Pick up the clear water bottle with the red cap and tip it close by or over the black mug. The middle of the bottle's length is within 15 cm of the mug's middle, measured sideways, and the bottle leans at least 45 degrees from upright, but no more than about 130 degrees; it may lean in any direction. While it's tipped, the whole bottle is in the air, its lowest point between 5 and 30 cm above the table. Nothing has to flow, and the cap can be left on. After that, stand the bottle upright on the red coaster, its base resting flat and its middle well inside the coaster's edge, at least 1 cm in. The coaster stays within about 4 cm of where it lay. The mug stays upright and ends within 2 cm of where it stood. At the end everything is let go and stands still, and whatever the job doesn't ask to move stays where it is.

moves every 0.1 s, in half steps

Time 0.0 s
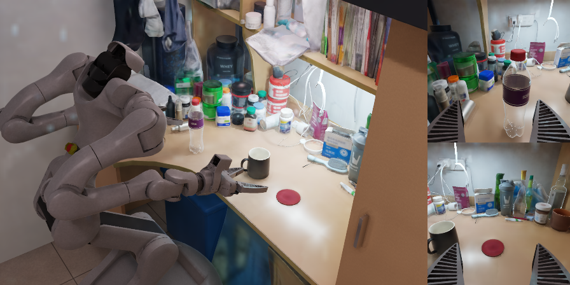C534 R538766586575538554558500419119e396714509 L461767693575540553557503418119e330712597

L518506491501500497500
L535510485502500495500
L529508490
L525504497503502496500
L525506497502502495500
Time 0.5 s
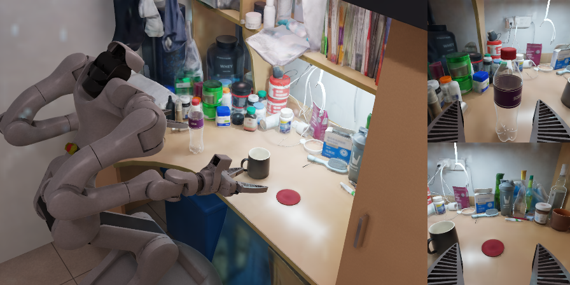C534 R538766586575538554558500419119e396714509 L467770691576538553556502417119e331716598

L525506497504500494500
L520504499
L515502499
L513500500501502497500
L511504499
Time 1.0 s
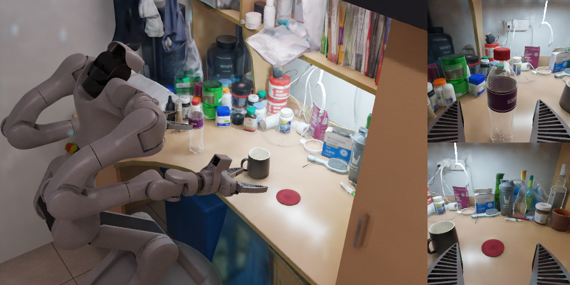C534 R538766586575538554558500419119e396714509 L471771690577535553556501417119e333721600

L510504497
L512502497501500497500
L511502499
L507500501
hold
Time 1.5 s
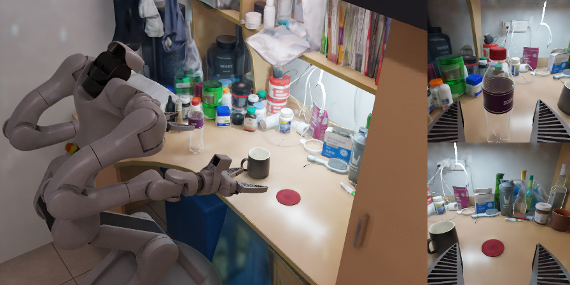C534 R538766586575538554558500419119e396714509 L474771689578534553556500417119e334723600

hold
hold
L522510518
L545518534
L544516532
L547514533502500499495
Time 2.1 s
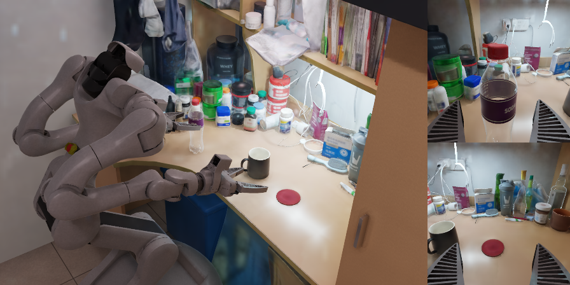C534 R538766586575538554558500419119e396714509 L481774694578534553556501417118e340733604

L552520537502500499495
L552520537500500500491
L531508523500500500491
L512502510500500500491
L501502502500500500491
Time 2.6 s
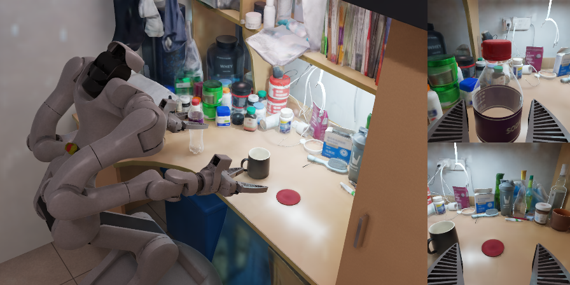C534 R538766586575538554558500419119e396714509 L488777699578533553556501417101e347742610

L500504500500500500491
L498504501500500500491
L498500501500500500491
L500500500500500500491
L499500498500500500491
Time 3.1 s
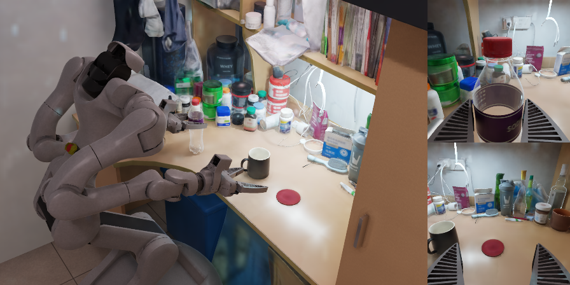C534 R538766586575538554558500419119e396714509 L488778699578533553556501417085e347742610

L499500498500500500491
L500500500500500500491
L500498500500500500491
L500500500500500500491
L500500500500500500491
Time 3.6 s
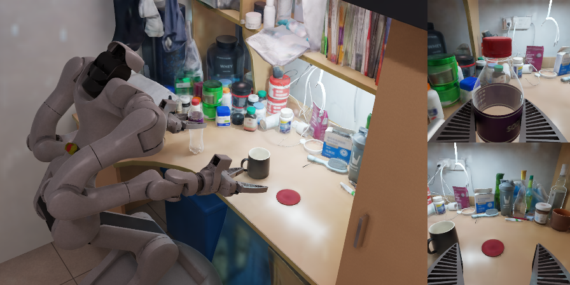C534 R538766586575538554558500419119e396714509 L488777699578533553556501417077e347742610

L500500500500500500495
L500500500500500500495
L500484500500500500495
L502468499500500500506
L501446497
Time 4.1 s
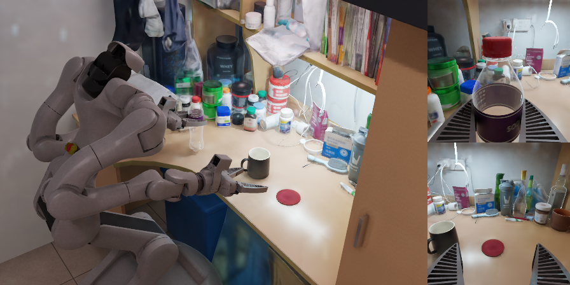C534 R538766586575538554558500419119e396714509 L488773699578533553556501417076e347742610

L500434500
L500456500
L500484500
hold
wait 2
L525498492504506505500
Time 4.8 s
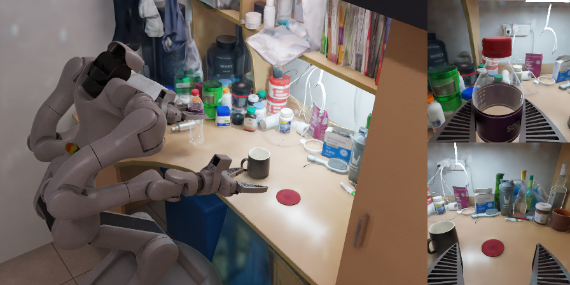C534 R538766586575538554558500419119e396714509 L488766699578533553556501417077e348743610

L550498484511512508500
L569492482515516508500
L572496483519516511500
L566496485519516511500
L566494485520516510500
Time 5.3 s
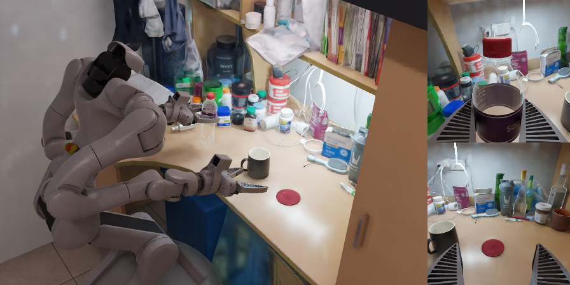C534 R538766586575538554558500419119e396714509 L504765694582534546543517411077e356752626

L572496483520516510500
L567496483519516511500
L568494485520516510500
L573494485522518509500
L569496486520516508500
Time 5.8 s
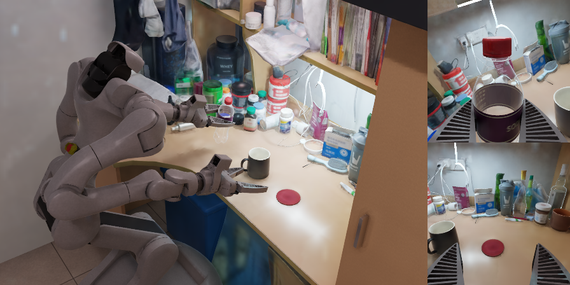C534 R538766586575538554558500419119e396714509 L521765688585534540528535410077e369757644

L567494487520516508500
L571494485522516509500
L566492490522514509500
L566492490521514507500
L568492489521516507500
